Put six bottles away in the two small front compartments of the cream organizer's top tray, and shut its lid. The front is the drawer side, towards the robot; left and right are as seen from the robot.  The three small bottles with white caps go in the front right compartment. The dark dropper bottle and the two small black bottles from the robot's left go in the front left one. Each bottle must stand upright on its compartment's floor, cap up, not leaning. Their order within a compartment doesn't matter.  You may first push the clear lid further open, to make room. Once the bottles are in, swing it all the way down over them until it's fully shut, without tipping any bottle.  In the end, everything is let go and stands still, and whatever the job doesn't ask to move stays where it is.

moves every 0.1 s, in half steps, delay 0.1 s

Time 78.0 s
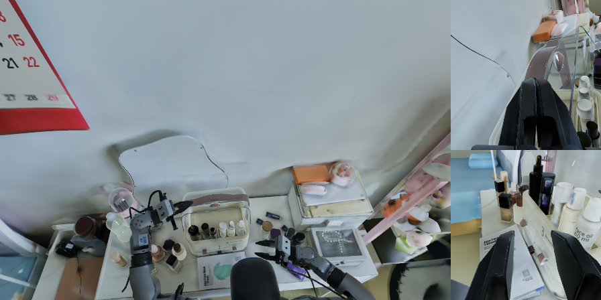C550 R520722326403515517517499599031e594707283 L466684351587512548542534416000e438694286

L502516486
L503530472
L510532455
L516524448504504499500
L520540436
L523556430
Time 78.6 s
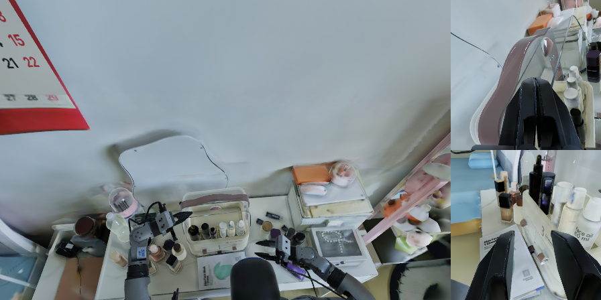C550 R520722325403515517517500599031e594707283 L466692342586513549543534416000e436692276

L520576432
L517586440
L512596455
L507604463
L503604478
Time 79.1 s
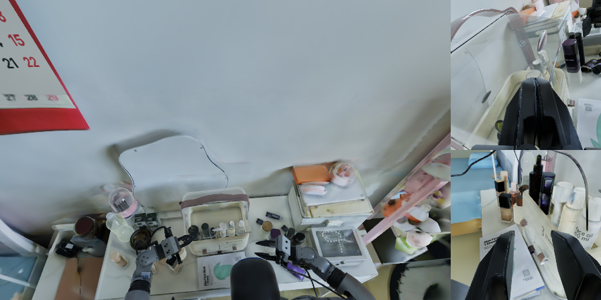C550 R520722325403515517517500599031e594707283 L470710330588511547541534415000e436691269

L499602492
L493588507
L490578513499498506500
L488562517499496506500
L488552519497496506500
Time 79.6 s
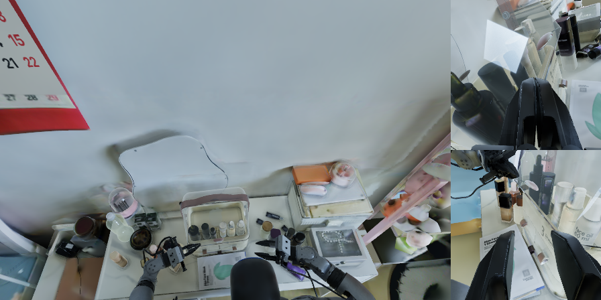C550 R520722325403515517517500599031e594707283 L470727331588510546540534415000e435699275

L490542517497498506500
L490536515
L490530513
L491524511e502526502
L491520511e502524500
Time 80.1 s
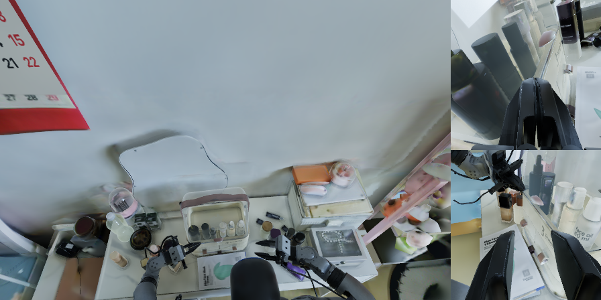C550 R520722325403515517517500599031e594707283 L469735334588511546540534415000e435706279

L492514513
L497504512
L495504505
L498502502
L498504502
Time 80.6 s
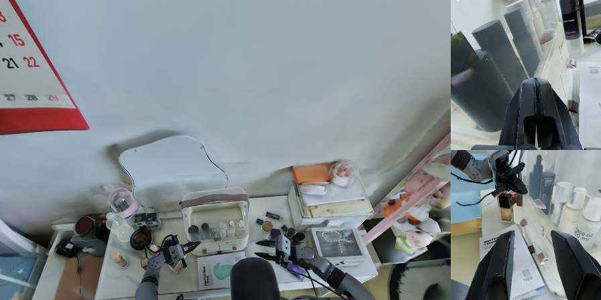C550 R520722325403515517517500599031e594707283 L469736336588512546540534415000e435709279

L498504500
hold
hold
hold
L498498482
L498494466
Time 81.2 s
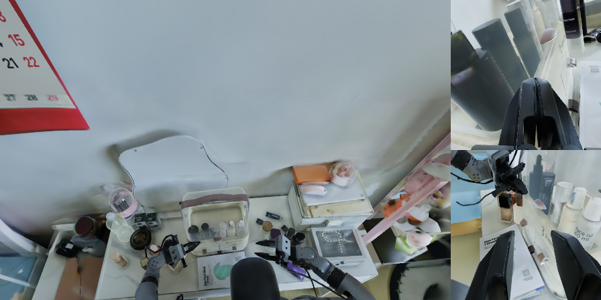C550 R520722325403515517517500599031e594707283 L468736336587513548541535416000e435708278

L499484445498502500517
L502478438498502498517
L500476448500502496521
L503480460500502496510
L502488480500500496505
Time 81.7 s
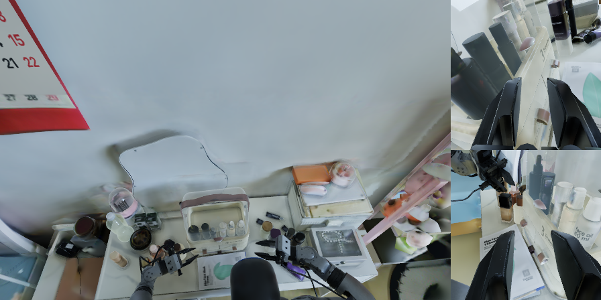C550 R520722325403515517517500599031e594707283 L467733326587514547540535415023e434701273

L501496488
L500502496
L500504496
L500504496
L500504496
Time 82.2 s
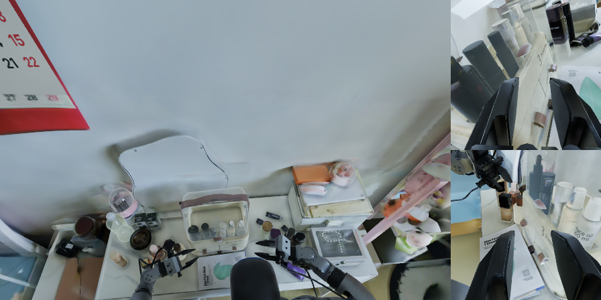C550 R520722325403515517517500599031e594707283 L467731324587513547541535416026e434700273

hold
hold
hold
hold
hold
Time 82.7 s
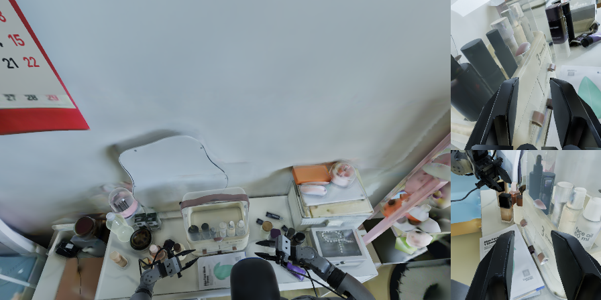C550 R520722325403515517517500599031e594707283 L467732324587513547541535415026e434700273

hold
hold
hold
hold
hold
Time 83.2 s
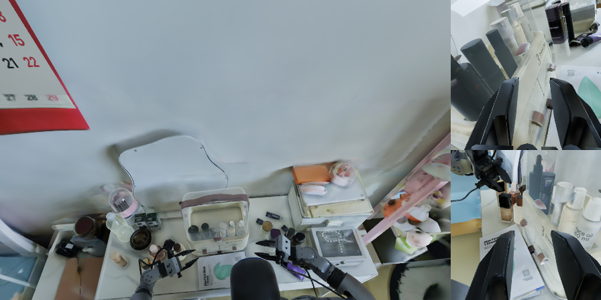C550 R520722325403515517517500599031e594707283 L467732324587513547541535415026e434700273

hold
hold
hold
hold
hold
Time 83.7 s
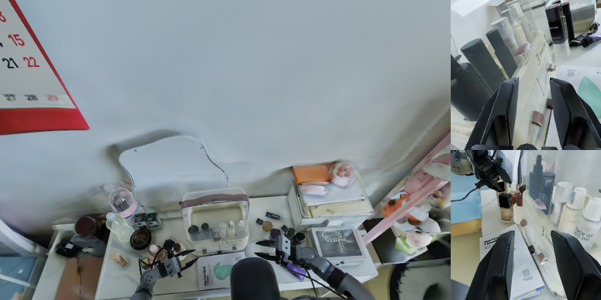C550 R520722325403515517517500599031e594707283 L467732324587513547541534415026e434700273

done
